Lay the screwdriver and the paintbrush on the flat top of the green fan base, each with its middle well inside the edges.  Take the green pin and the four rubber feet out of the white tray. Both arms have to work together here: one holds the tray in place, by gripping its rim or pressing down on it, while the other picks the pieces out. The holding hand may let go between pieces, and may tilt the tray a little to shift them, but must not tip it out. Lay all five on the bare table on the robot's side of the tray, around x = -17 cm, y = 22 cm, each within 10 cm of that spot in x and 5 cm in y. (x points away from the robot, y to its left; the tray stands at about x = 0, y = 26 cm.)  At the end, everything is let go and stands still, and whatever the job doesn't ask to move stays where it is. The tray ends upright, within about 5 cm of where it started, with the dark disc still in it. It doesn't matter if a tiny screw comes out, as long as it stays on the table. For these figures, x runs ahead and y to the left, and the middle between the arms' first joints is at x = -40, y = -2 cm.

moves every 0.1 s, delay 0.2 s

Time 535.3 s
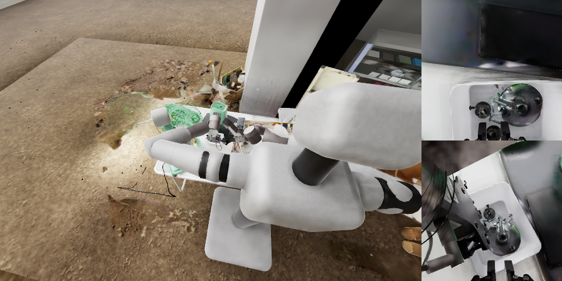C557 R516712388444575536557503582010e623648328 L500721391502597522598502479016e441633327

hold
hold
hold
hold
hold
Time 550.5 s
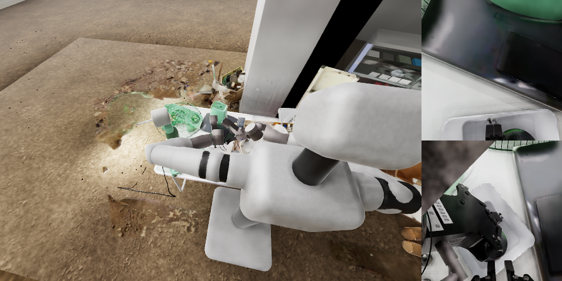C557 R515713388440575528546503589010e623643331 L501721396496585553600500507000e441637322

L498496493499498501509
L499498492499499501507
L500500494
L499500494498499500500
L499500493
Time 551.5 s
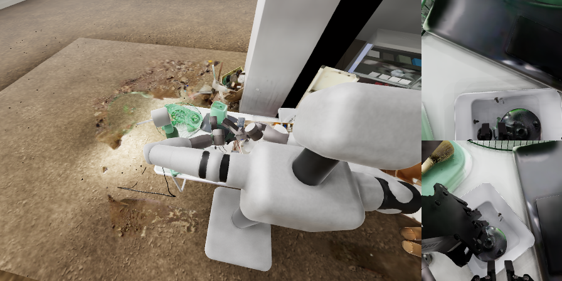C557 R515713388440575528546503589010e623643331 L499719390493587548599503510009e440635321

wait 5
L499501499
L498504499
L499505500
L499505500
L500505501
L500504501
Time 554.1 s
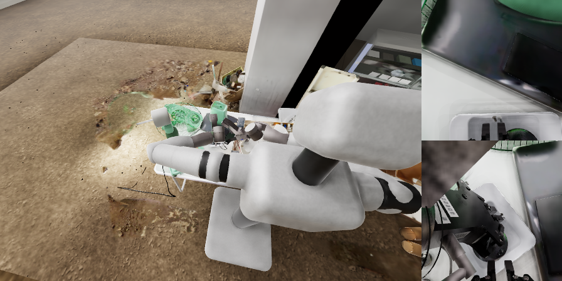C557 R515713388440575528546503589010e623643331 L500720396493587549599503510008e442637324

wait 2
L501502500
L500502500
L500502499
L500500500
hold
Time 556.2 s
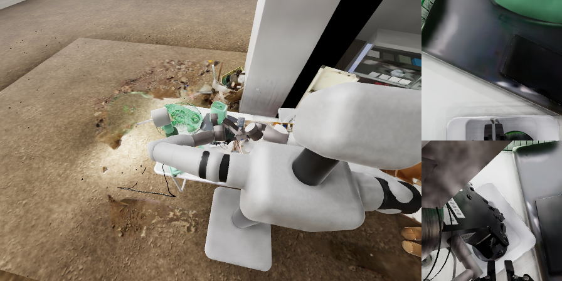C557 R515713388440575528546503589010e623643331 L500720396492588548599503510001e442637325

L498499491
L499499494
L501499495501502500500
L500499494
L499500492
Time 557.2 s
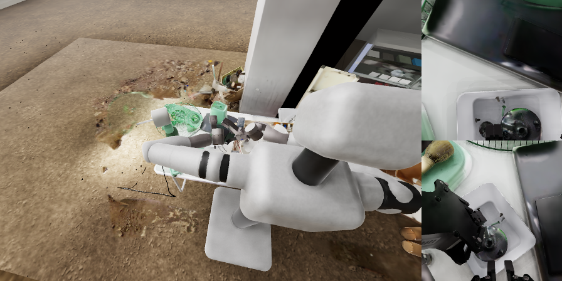C557 R515713388440575528546503589010e623643331 L499718390494587548600503508000e439633322

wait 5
L499501502
L497503504
L495504505
L496503503
L498502502
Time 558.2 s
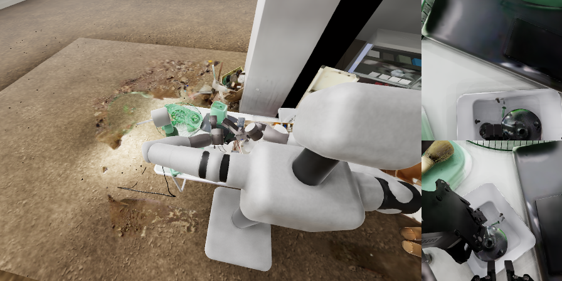C557 R515713388440575528546503589010e623643331 L499718391494587549600503507000e439633322

L499502501
L500503500
L500504499
L500504499
L500504499
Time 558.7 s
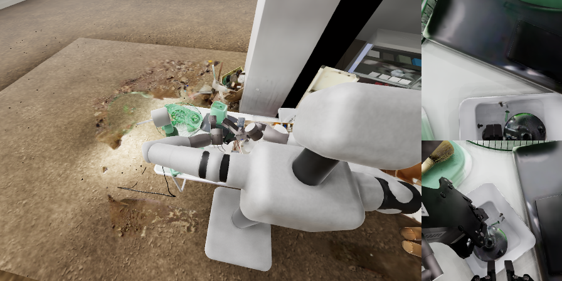C557 R515713388440575528546503589010e623643331 L498719392494587549600503507000e439633322

L500504499
L500504499
L500504499
L500500500
hold
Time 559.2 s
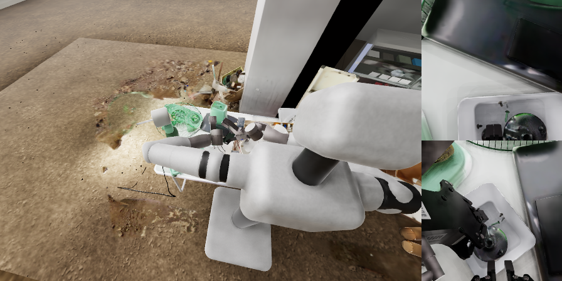C557 R515713388440575528546503589010e623643331 L498720392494587549600503507000e439634322

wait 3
L500501500
hold
L500502502
L500502504
L500501505
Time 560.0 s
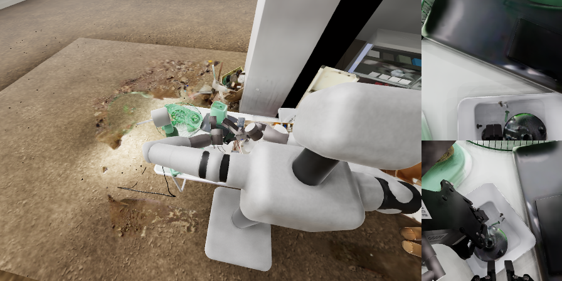C557 R515713388440575528546503589010e623643331 L498720392494587549600503507000e439634322

R501501499 L500500505
R501501499 L500500505
R501501499 L500499505
R501501499 L501499506
R501501499 L501499507
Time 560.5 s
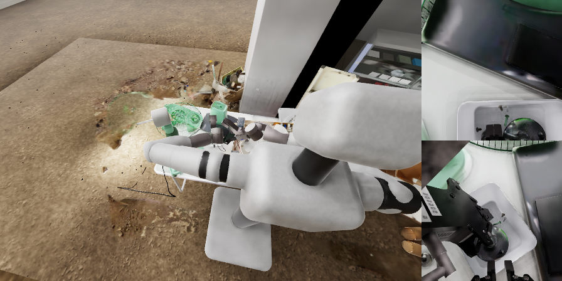C557 R515712388440575528546503589010e623643331 L498720393494587549600503507000e440634323

R501501499 L502500507
R501501499 L503501508
R501501499 L504502508
R501501499 L504502508
R501501499 L503502506
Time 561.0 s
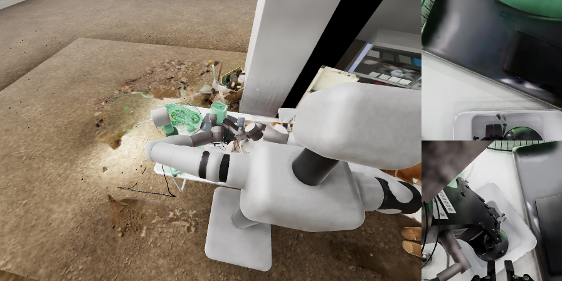C557 R515712388440575528546503589010e623643331 L499721396494587548600503507000e441635324

R501501499 L502502505
R501501499 L501501503
R501501499
R501501499 L500501501
R501501499
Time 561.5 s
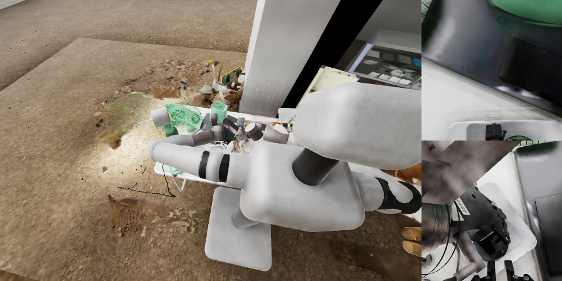C557 R515712388440575528546503589010e623643331 L500722398494587548600503507000e442637325

R501501499 L500500500
R501501499
R501501499
R501501499
R501501499
R501501499
R501501499
R501501499
R501501499
R501501499
R501501499
R501501499
R501501499 L500493500
R501501499 L500486499
R501501499 L500487495
R501501499 L499493491
R501501499 L498499489499500500500
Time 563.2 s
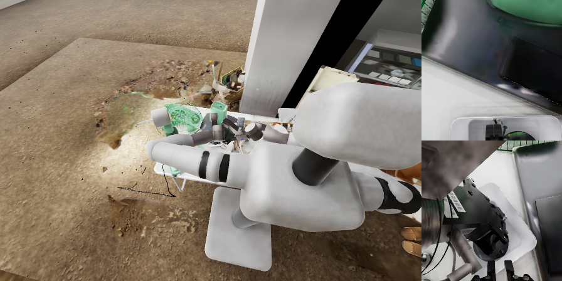C557 R515712388440575528546503589010e623643331 L500719397494587548600503507000e442636325

R501501499 L499500493
R501501499 L499500494
R501501499 L499500493
R501501499 L498500492499500500500
R501501499 L499499493
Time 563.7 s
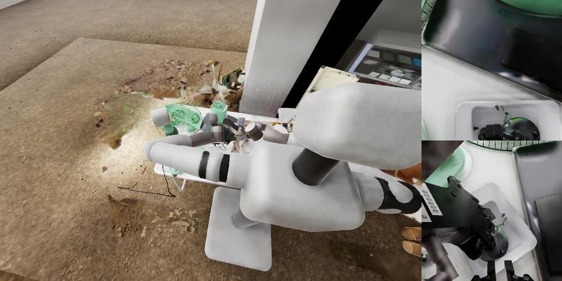C557 R515712388440575528546503589010e623643331 L499718393494588548600503507000e440634324

R501501499 L499499493
R501501499 L499500495
R501501499 L499500497
R501501499 L500500500
R501501499
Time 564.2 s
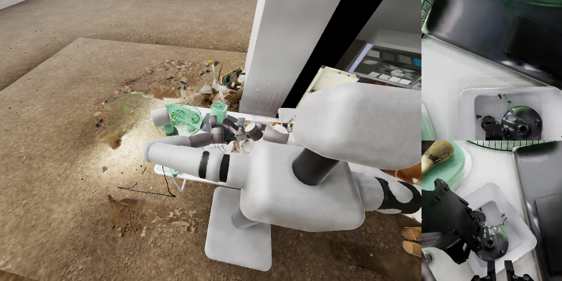C557 R515712388440575528546503589010e623643331 L499718390494588547600503507000e439633323

R501501499
R501501499
R501501499
R501501499
R501501499
R501501499 L498503500496499502500
R501501499 L496506500493499504500
R501501499 L498504503496500503500
R501501499 L499503504
R501501499 L499503504
R501501499 L499503504
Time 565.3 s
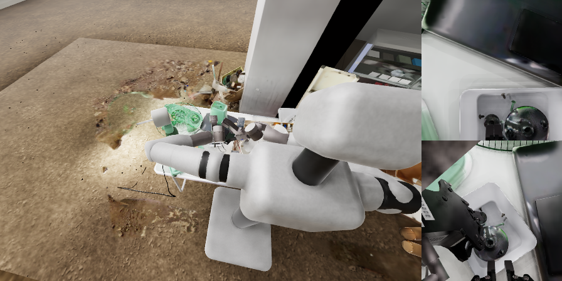C557 R515712388440575528546503589010e623643331 L498720390490590541599507507000e441635324

R501501499 L499503505
R501502498 L498503506
R501502498 L498502506
R501502498 L498502506e501496506
R501502498 L499501507e502496507
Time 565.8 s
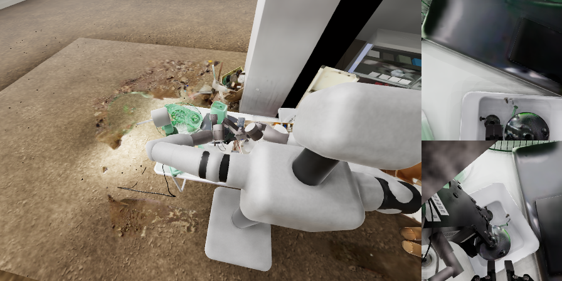C557 R515712388440575528546503589010e623643331 L498720393490590542599507507000e442635325

R501502498 L499501507
R501502498 L499501506
R501502498 L500501505
R501502498 L500501503
R501502498
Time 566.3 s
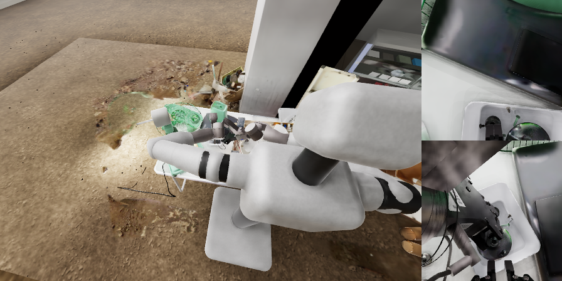C557 R515712388440575529546503589010e623643331 L498721396490590542599508507000e442635327

R501502498 L499496499
R501502498 L499491498
R501502498 L502492501503500499514
R501502498 L505494504507500498514
R501502498 L506497502507500498512e497495499
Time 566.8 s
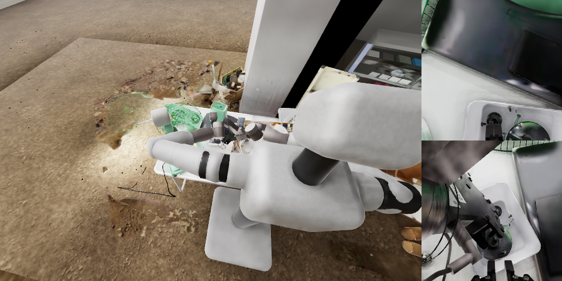C557 R515712388440575529546503589010e623643331 L497719396490590542599507508001e442634328

R501502498 L505499500506501498500e497496499
R501502498 L503498501504501499500
R501502498
R501502498
R501502498
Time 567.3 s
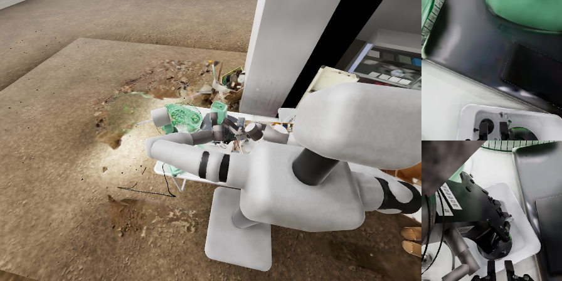C557 R515712388440575529546503589010e623643331 L500718398493586551600503508013e441633327

R501502498
R501502498
R501502498
R501502498
R501502498 L499501502499501501500
R501502498 L499502505499501502500
R501502498 L499503507499501502500
R501502498 L499503507499501502500
R501502498 L499502504
R501502498 L500500500
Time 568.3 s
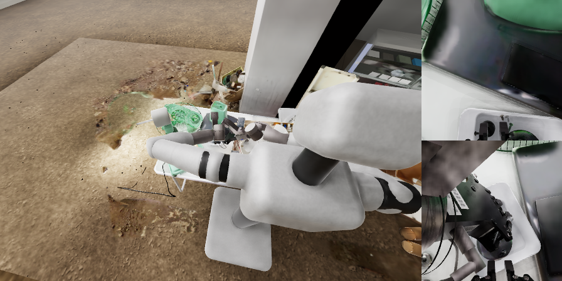C557 R515712388440575529546503589010e623643331 L499718399492586550600506506013e442634328

R501502498 L500500500
R501502498
R501502498
R501502498
R501502498 L500499501
R501502498 L500498501
R501502498 L501499503501503500500
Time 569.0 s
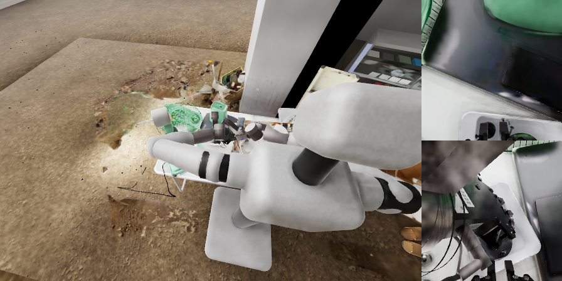C557 R515712388440575529546503589010e623643331 L499718400491586550600507506013e443634328

R501502498 L501500505502507500500
R501502498 L500501502502504500500
R501502498 L498502500
R501502498 L500502499
R501502498 L500503500
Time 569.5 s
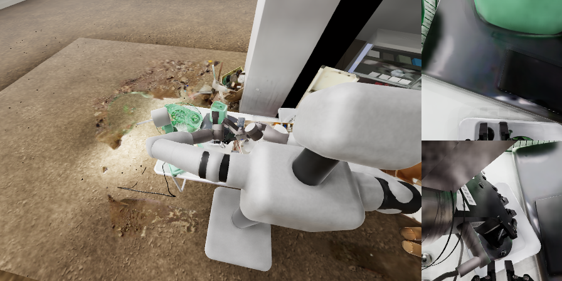C557 R515712388440575529546503589010e623643331 L500718401494585552600507501013e442633328

R501502498 L500503500
R501502498 L500503499
R501502498 L500504499
R501502498 L500500500
R501502498
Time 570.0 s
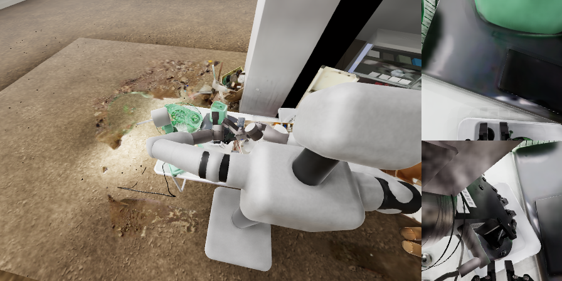C557 R515712388440575529546503589010e623643331 L500719401494585552600507501013e442633328

R501502498
R501502498
R501502498
R501502498 L501500499
R501502498 L502501499
R501502498 L502501499
R501502498 L501501499
R501502498 L500502500
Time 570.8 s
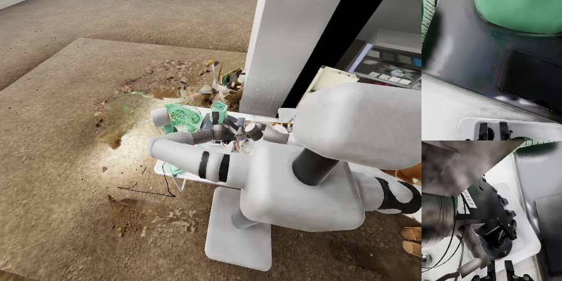C557 R515712388440575529546503589010e623643331 L500719401494585552600507501013e442634328

R501502498 L500504501
R501502498 L502504500
R501502498 L503502500
R501502498 L504501499
R501502498 L506500498
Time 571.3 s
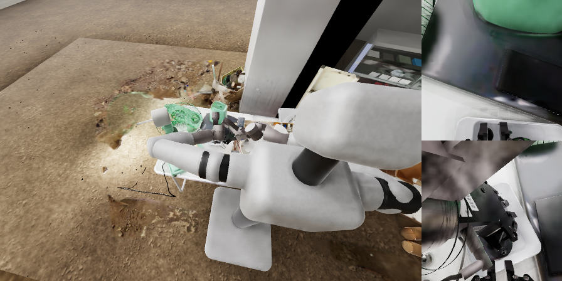C557 R515712388440575529546503589010e623643331 L500720401494585552600507501013e443634328

R501502498 L507500498
R501502498 L508500498
R501502498 L507501498
R501502498 L506501499
R501502498 L504501499
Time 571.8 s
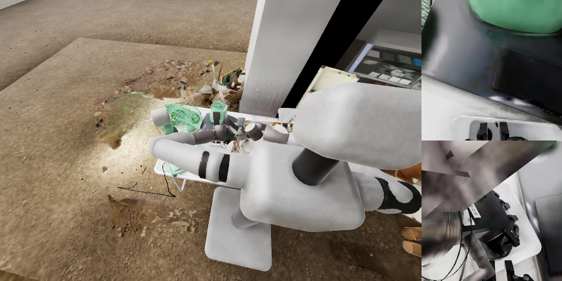C557 R515712388440575529546503589010e623643331 L502720401493585552600507501013e443635329

R501502498 L502501499
R501502498 L502501499
R501502498 L502501499
R501502498 L501501500
R501502498 L501502500
R501502498 L500500500
R501502498
R501502498
R501502498
R501502498
R501502498
R501502498
R501502498
R501502498
R501502498
R501502498
R501502498
R501502498 L500496500
R501502498 L500491499
R501502498 L497492500498498499510
R501502498 L494495502497496498510
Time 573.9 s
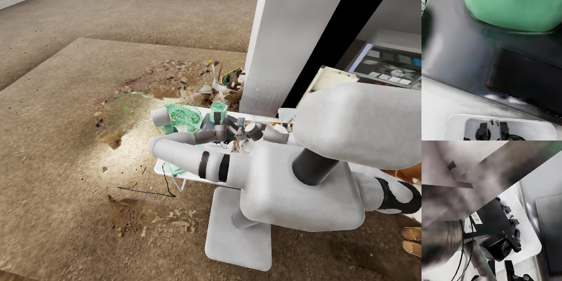C557 R515712388440575529546503589010e623643331 L503719400494586551600507501013e444635329

R501502498 L493496504498497499507
R501502498 L492497504498497499500
R501502498 L492497503496496498500
R501502498 L493497504498497498500
R501502498 L496496505
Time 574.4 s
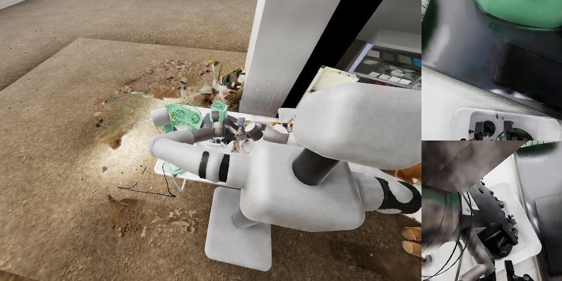C557 R515712388440575529546503589010e623643331 L501718399495589546600504504023e443633329

R501502498 L498498503
R501502498 L499498503
R501502498 L499498503
R501502498 L499498503
R501502498 L499499502
R501502498
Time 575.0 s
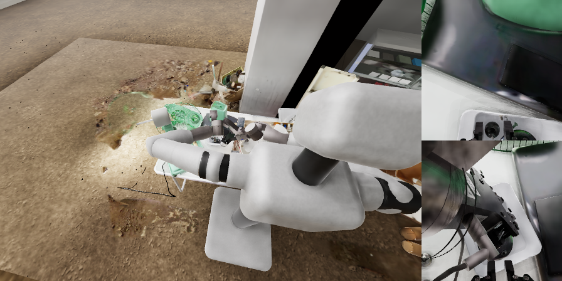C557 R515712388440575529546503589010e623643331 L500718399495590543600502506023e442633329

R501502498
R501502498
R501502498 L499502499
R501502498 L499503498
R501502498 L500504498
R501502498 L500504498
R501502498 L500504499
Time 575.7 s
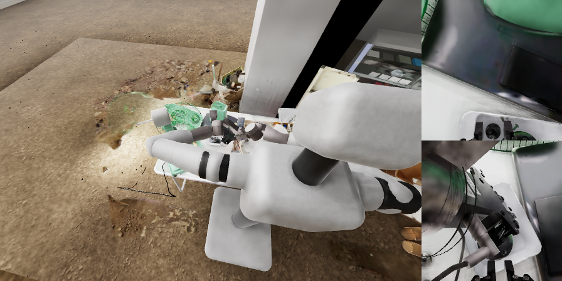C557 R515712388440575529546503589010e623643331 L499718400495590544600502507023e442633328

R501502498 L501504499
R501502498 L501504499
R501502498 L502503498
R501502498 L502503498
R501502498 L502503499
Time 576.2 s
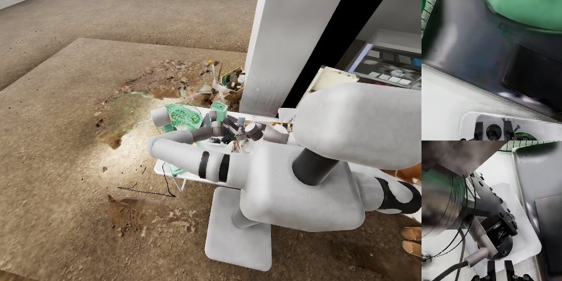C557 R515712388440575529546503589010e623643331 L499720400495590544600502507023e442633328

R501502498 L501503499
R501502498 L501503499
R501502498 L501503498
R501502498 L501504498
R501502498 L501504498e501497504
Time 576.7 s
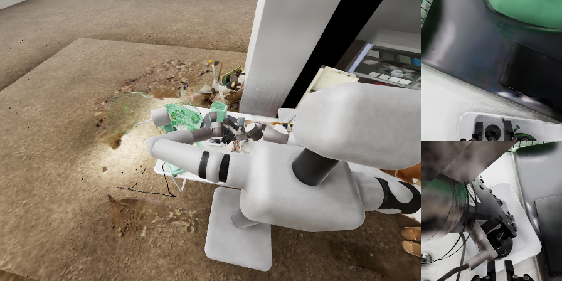C557 R515712388440575529546503589010e623643331 L500721399495590544600503507023e443634328

R501502498 L500504498e501497504
R501502498 L500500500500500500500
R501502498
R501502498
R501502498
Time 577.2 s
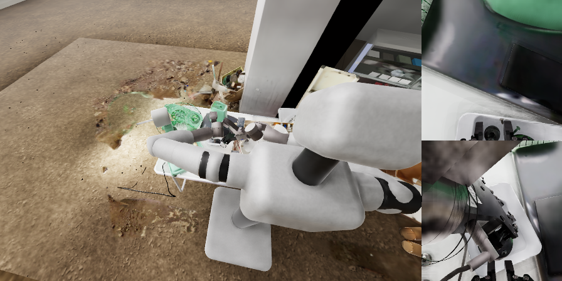C557 R515712388440575529546503589010e623643331 L500721400495589545600502507023e443633329

R501502498
R501502498 L500500498
R501502498 L500500498500500500486
R501502498 L500500498500500500486
R501502498 L500500499500500500491
R501502498 L500500500500500500493
R501502498 L500500500500500500493
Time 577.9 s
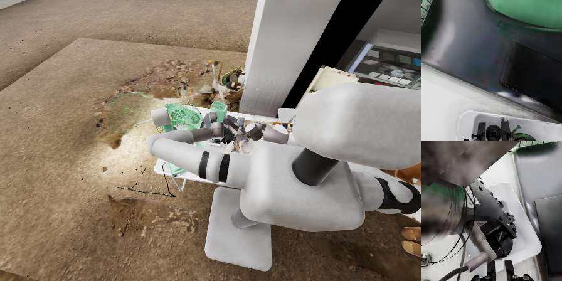C557 R515712388440575529546503589010e623643331 L500721399495589545600502507017e443633329

R501502498 L500500500500500500494
R501502498
R501502498
R501502498
R501502498
R501502498
R501502498
R501502498
R501502498
R501502498 L501490500
R501502498 L501481499
R501502498 L501470496500502498490
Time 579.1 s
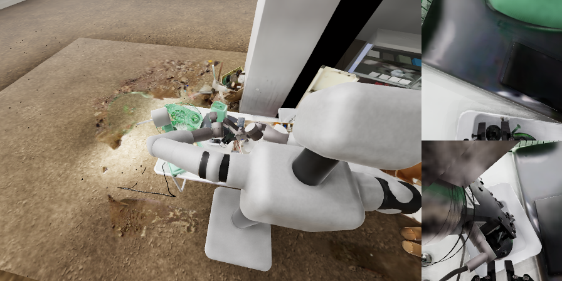C557 R515712388440575529546503589010e623643331 L500720399494589545600503507017e442632329

R501502498 L500465491499503496490
R501502498 L500475495500502497504
R501502498 L501488486499502495500
R501502498 L502495470496503492490
R501502498 L498496464495503492490
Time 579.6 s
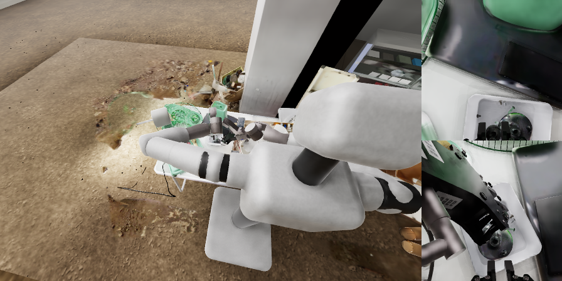C557 R515712388440575529546503589010e623643331 L499709396498590543600500505017e438626326

R501502498 L506502466495498495504
R501502498 L513509468495493497500
R501502498 L520512468495493497490
R500497499 L519517472496492498490
R499491499 L520522475496491498504
